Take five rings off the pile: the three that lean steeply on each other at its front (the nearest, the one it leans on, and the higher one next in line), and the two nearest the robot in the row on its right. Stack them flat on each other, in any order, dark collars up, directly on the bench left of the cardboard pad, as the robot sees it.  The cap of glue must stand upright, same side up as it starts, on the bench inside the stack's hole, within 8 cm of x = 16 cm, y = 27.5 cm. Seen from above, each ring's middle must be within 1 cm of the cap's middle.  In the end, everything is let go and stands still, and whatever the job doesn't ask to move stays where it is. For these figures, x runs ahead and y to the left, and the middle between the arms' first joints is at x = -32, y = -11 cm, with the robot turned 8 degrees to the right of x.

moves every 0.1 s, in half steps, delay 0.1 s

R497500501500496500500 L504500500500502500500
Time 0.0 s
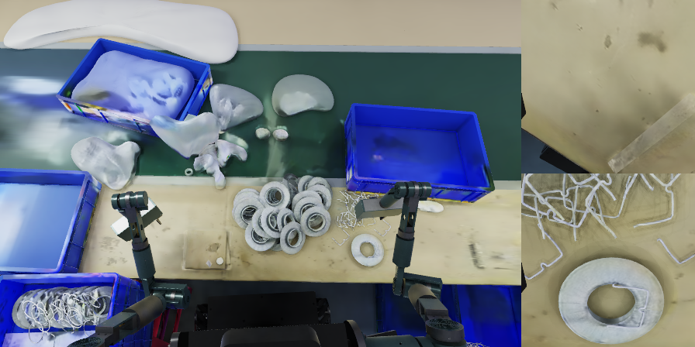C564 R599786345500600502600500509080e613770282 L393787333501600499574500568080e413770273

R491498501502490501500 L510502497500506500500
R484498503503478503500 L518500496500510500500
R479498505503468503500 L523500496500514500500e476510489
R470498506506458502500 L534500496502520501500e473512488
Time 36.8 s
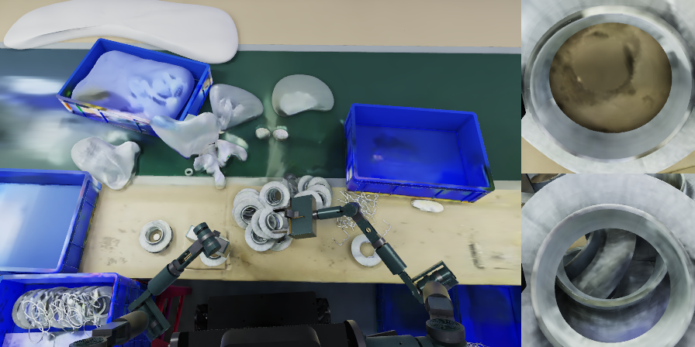C564 R509793344413549502507510599080e627767277 L451809320500600500592500460080e399776265

hold
R500500500500500500495 L498500499500500500495
R500500500500500500495 L500500500500500500495
R500500500500500500492 L500500500500500500492
R500500500500500500492 L500500500500500500492
R500500500500500500492 L500500500500500500492
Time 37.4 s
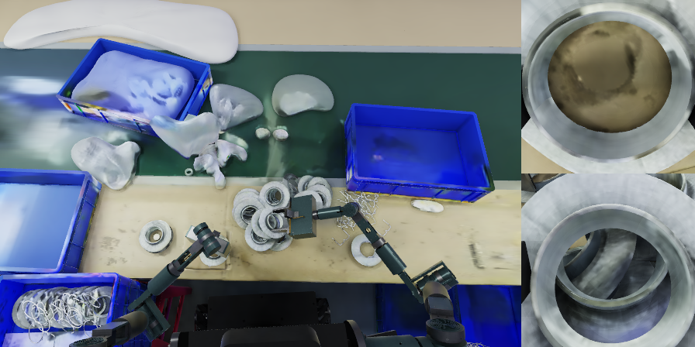C564 R509793344413549502507510599072e627767277 L451809320500600500592500460072e399776265

R500500500500500500492 L500500500500500500492
R500500500500500500495 L500500500500500500495
R500500500500500500495 L500500500500500500495
R503492499500500500506 L499490502500500500506
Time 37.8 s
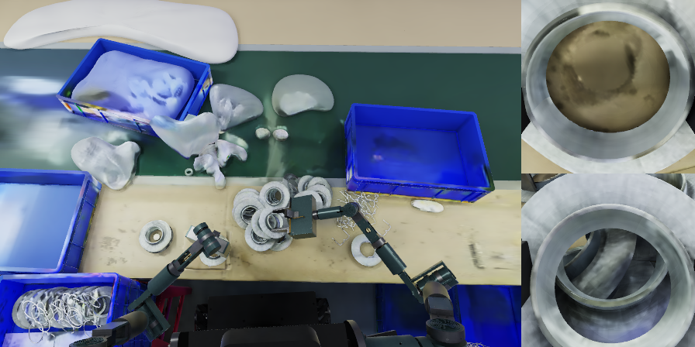C564 R509793344413549502507510599071e627767278 L451809320500600500592500460070e399776265

R505484498 L500480500
R508464495501500496500 L497458501
R509448493502500494500 L497440503501498498500
R482436485504500484500 L473428509503480499500
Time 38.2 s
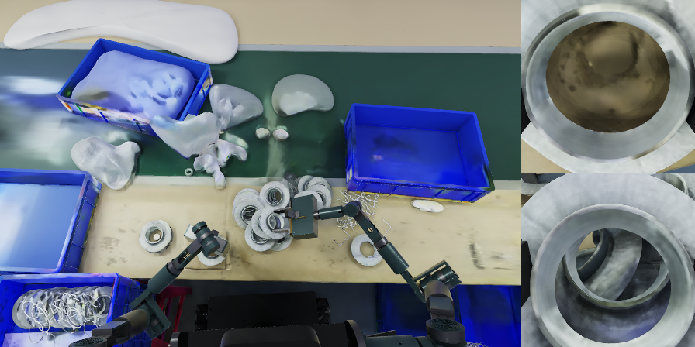C564 R510788342414551501507510599071e628765280 L450803319499600500592500460070e400775267

R457432478503498474500 L448422513502464501500
R418452474506496466500 L427454519501450498500
R391480472508498460500e376470582 L414486523501440498500
R382506467507498469500e365484554 L409498521500436500500
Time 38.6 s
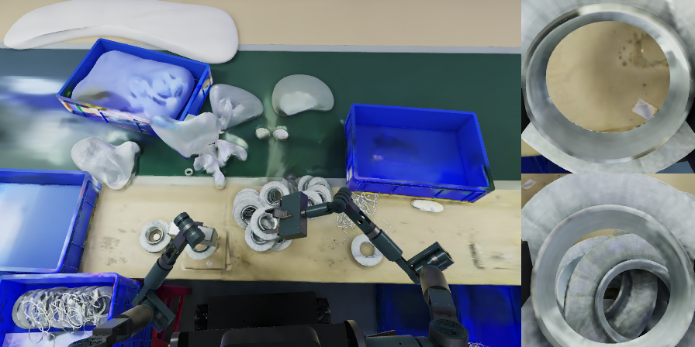C564 R499779338428569503509505599071e619759292 L438791323501600501599499489070e402774269

R381522464504496478500 L409500520500436500500
R382534456501496485500 L410502518500436500500
R386536457501498492500 L410502518500436500500
R391544455500498494500 L408500519500436500500
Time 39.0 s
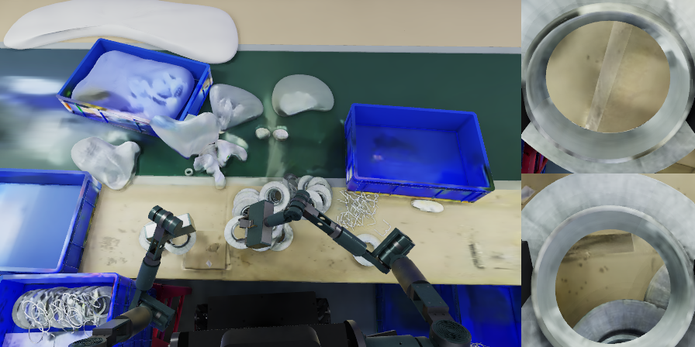C564 R474785330440580504508501600071e593756299 L418791327501600501593499537070e400775266

R393544456 L407500521500436500500
R410546462499500497500e419504472 L414500519500442500500
R425552468 L419500517500448500500
R456554481 L442522512500464500500
